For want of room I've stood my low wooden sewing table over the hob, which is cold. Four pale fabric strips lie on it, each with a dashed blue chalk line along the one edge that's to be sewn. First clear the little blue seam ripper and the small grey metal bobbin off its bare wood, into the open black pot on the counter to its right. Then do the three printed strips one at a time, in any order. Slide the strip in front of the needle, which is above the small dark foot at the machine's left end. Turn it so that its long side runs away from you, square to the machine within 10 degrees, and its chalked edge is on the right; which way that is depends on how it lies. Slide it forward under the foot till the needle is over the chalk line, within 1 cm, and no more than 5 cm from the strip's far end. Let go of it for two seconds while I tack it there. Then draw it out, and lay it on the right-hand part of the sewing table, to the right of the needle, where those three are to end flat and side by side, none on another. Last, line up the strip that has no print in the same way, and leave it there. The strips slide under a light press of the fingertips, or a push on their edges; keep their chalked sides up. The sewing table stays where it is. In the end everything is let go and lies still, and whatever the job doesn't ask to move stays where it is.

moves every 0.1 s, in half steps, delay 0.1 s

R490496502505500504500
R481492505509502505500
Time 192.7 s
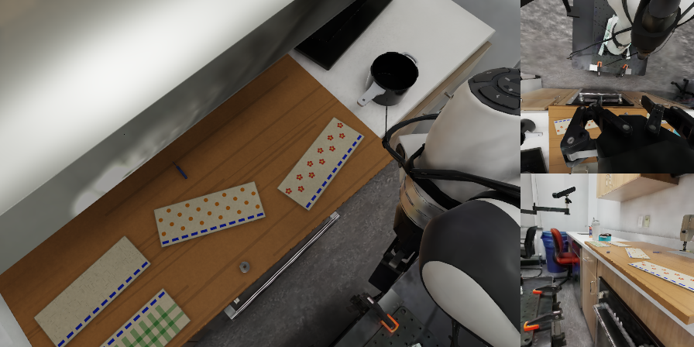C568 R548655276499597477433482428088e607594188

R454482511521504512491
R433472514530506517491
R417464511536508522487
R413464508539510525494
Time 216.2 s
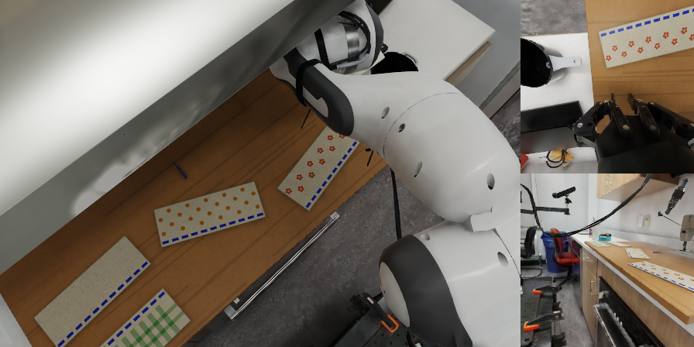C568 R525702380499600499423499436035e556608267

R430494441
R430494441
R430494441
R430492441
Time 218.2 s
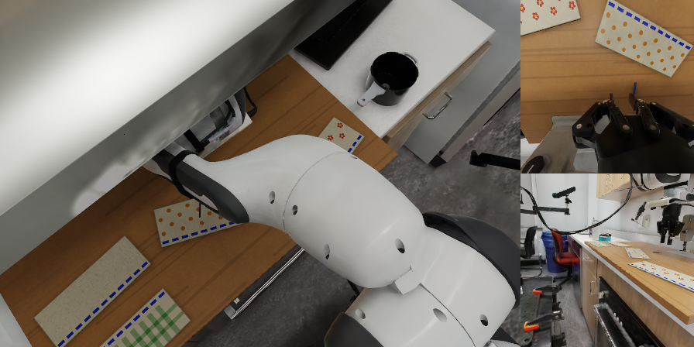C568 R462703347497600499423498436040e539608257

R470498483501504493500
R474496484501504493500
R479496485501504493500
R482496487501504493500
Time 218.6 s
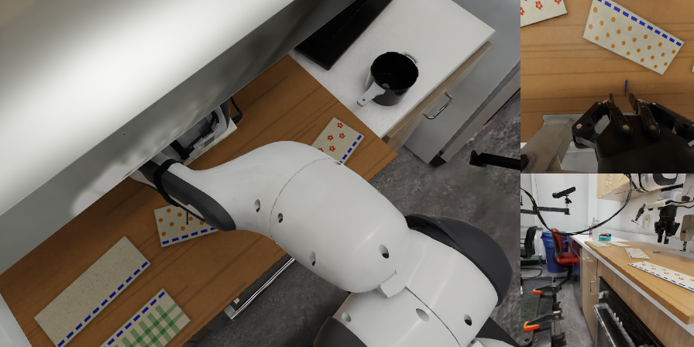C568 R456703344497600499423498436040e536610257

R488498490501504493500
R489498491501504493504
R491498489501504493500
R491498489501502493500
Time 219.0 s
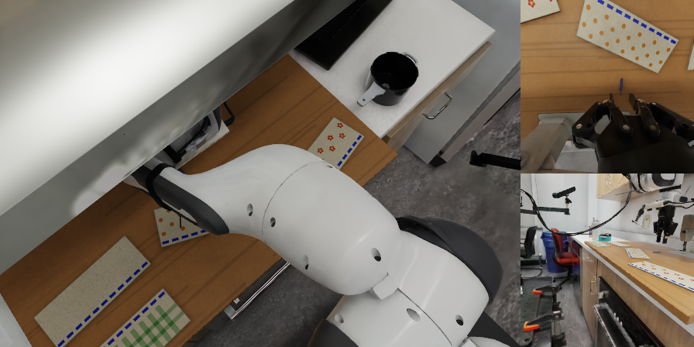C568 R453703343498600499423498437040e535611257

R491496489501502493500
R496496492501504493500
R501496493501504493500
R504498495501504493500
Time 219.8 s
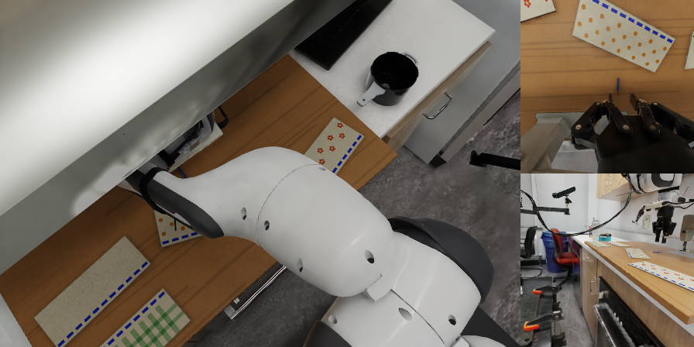C568 R451703342499600499422499437044e534612257

R503498500
hold
hold
hold
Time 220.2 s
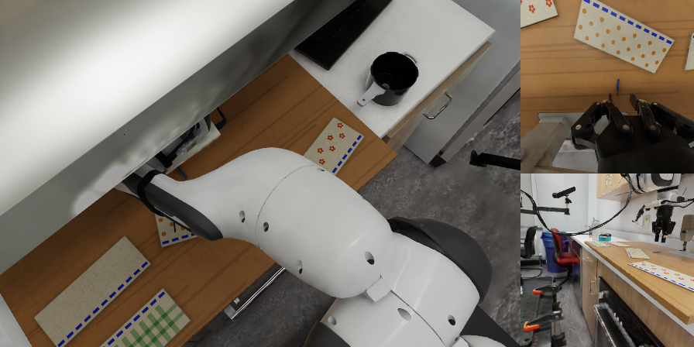C568 R451703341501600500422501437044e534612257

hold
hold
hold
hold
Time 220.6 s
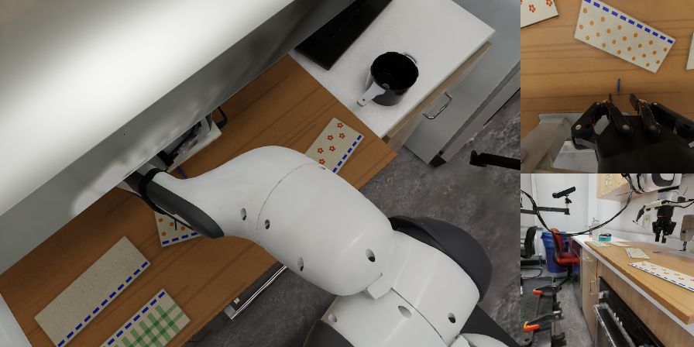C568 R452703342501600500422501438044e534613257

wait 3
R503512497
R505524494
R508542491
R507550488502498501500
R507552488
R506544490
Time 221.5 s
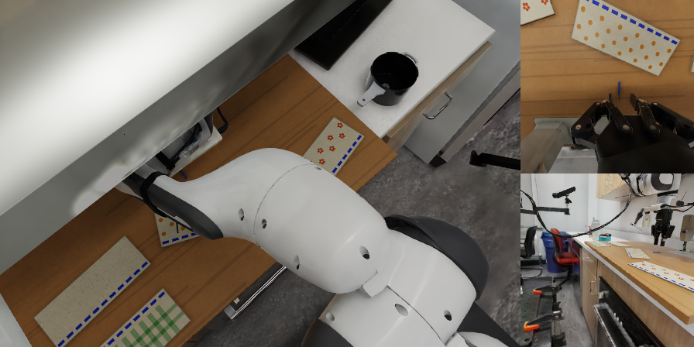C568 R452707341502600499422501437044e533613257

R506534492503496503500
R504526495
R503524497
R504522498
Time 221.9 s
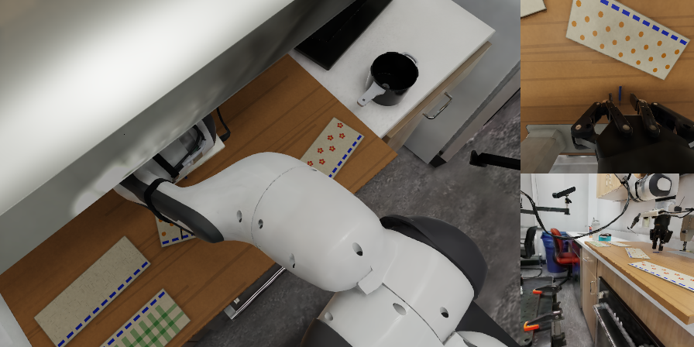C568 R453713339502600499422501437044e533614258

R503520500
R503518500
R502518501
R502514501
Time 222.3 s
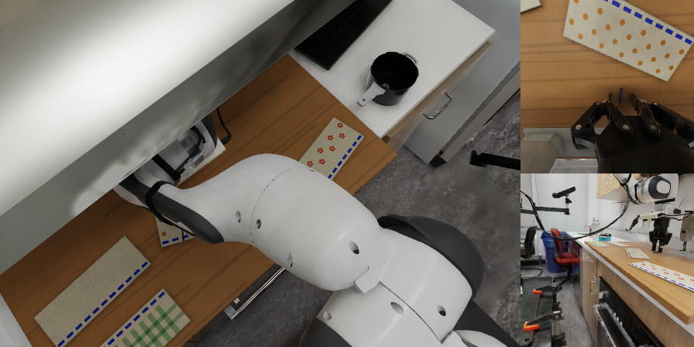C568 R453716339502600499422501437044e533614258

R502512501
R502508501503496503460
R503506500503496503460
R503506500503496503460
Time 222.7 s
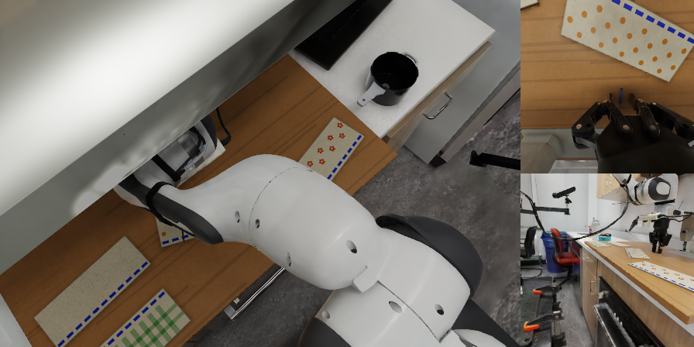C568 R453716339502600499422500437037e533614258

R507506501503498503469
R509508502502498501478
R509508502502498501487
R510508501502498501495
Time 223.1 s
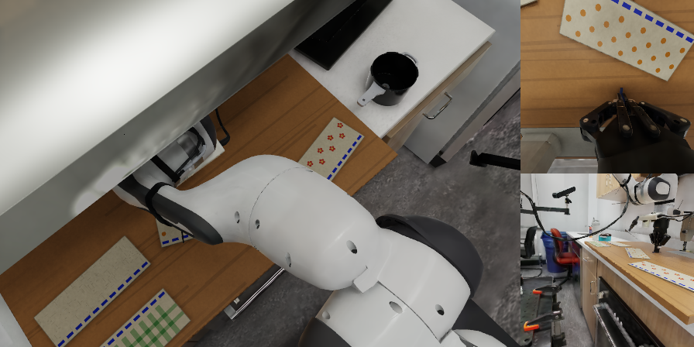C568 R452716339501600499422500437006e533614258

R510508501502498501495
R510508501502498501495
R510508501
R508508499
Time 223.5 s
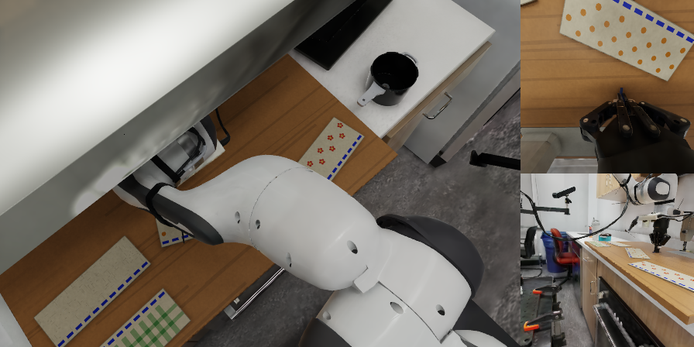C568 R452716339501600499423500437006e533614258

R508508499
R508508499
R508508499
R508508499
R508508499
R508508499
R508508499
R508508499
R508508499
R508508499
R508496499
R508486499
R512458502
R513430500
R529412509500502500495
R544406513500506500495
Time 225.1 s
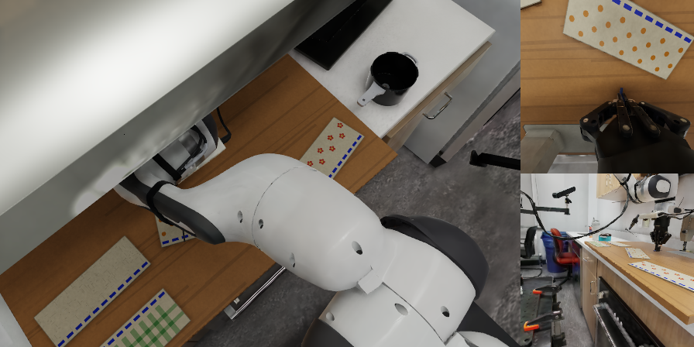C568 R452714340500600500423500437006e533613257

R566426524498510499495
R579450530498512499495
R589472531498514499495
R592486528497516500495
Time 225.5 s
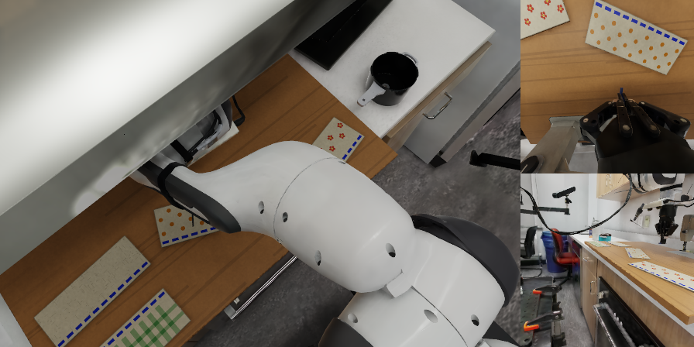C568 R461703346500600501419501441006e538609256

R590488523497516500495
R587488524499516502495
R582486524497516503495
R580486526499516504495
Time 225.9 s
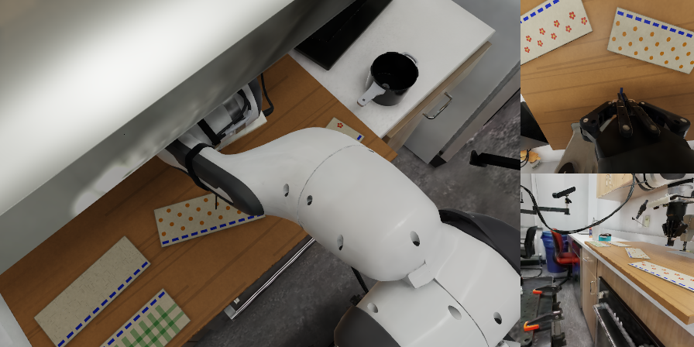C568 R475703352503600500415502448006e542607257

R577486526498516506495
R577486526499516507495
R576486527499516507495
R575486526499516507495
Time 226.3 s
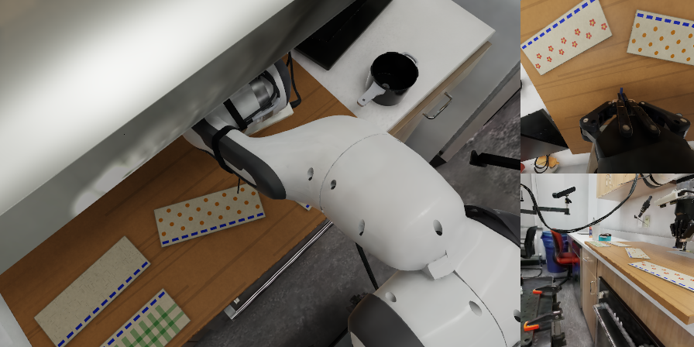C568 R489703358504600500411503455006e546605258

R573486528499516507495
R573486528499516507495
R572486529499516507495
R572486529501516508495
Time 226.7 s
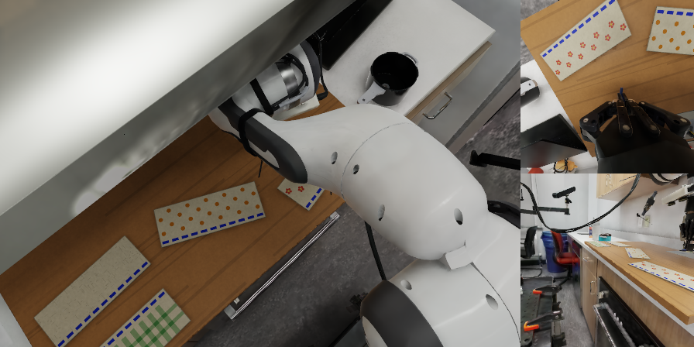C568 R500703364504600500407504462006e549604260

R571486531501516508495
R571486531501516508495
R571484531501516508495
R570486532501516508495
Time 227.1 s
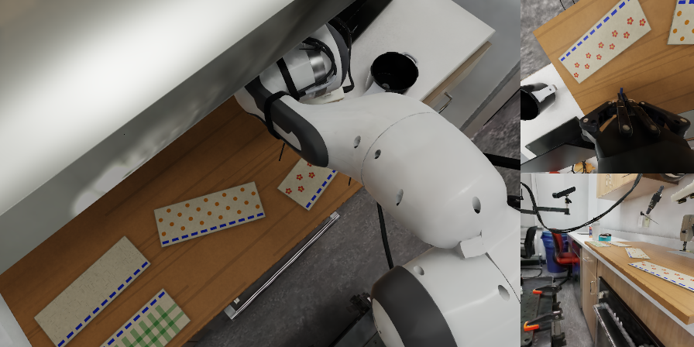C568 R515703370504600500404503472006e553604262

R568486534499516507495
R568486537499516507495
R566488540499516507495
R566488543500516506495
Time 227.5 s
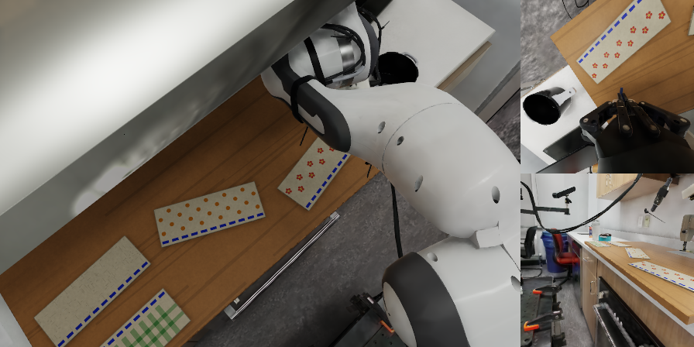C568 R528702375503600500402503480006e556604263

R565490547500516506495
R565492547500516506495
R564492548498516506495
R565492550498516506495
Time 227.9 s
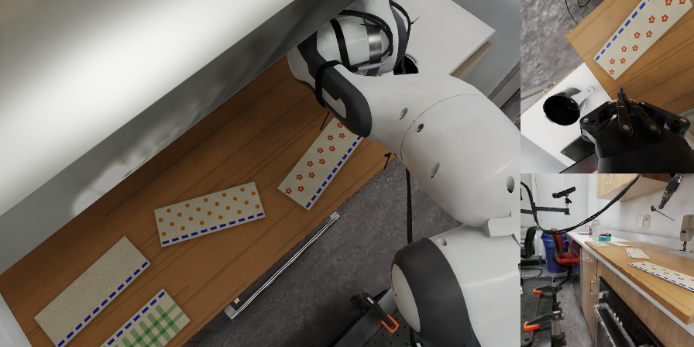C568 R541702381503600501401503489006e560605266

R565490550498516506495
R564492551499514504495
R564492551499514504495
R564492551499514504495
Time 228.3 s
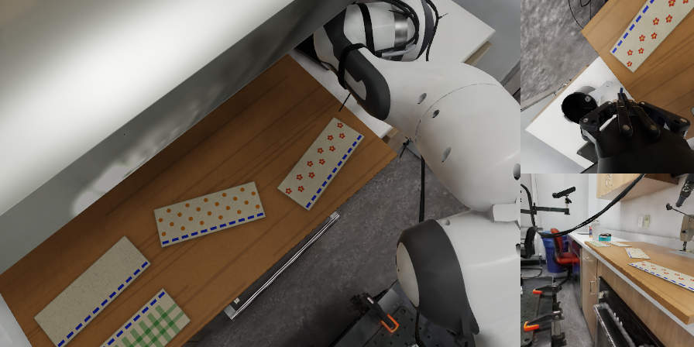C568 R554701388502600500400502498006e563608270

R564492551498514506495
R564492551498514506495
R564490554499514504495
R564492554499514504495
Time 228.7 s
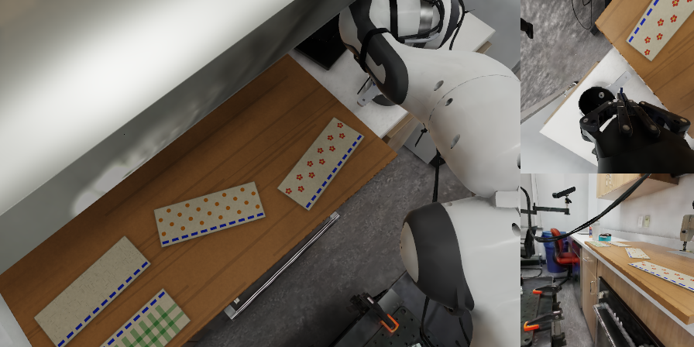C568 R567701394502600500400502507006e566613275

R561498554499514504495
R559504555499514504495
R541528545499512504495
R522550536499508504495
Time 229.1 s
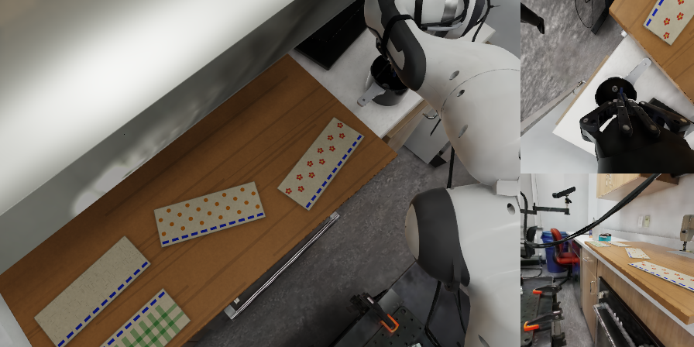C568 R578702399502600500401502514006e570618280

R499566526500504503495
R488566521
R482550519
R479538516
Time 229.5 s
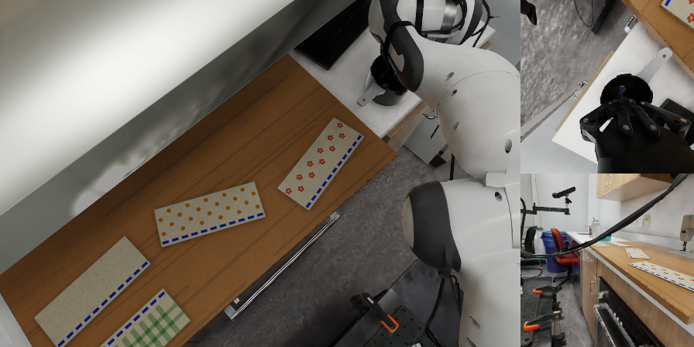C568 R584712402502600498402503517006e571625284

R478528513503502505495
R477524512503502505495
R478522510503500505495
R478520510503500505495
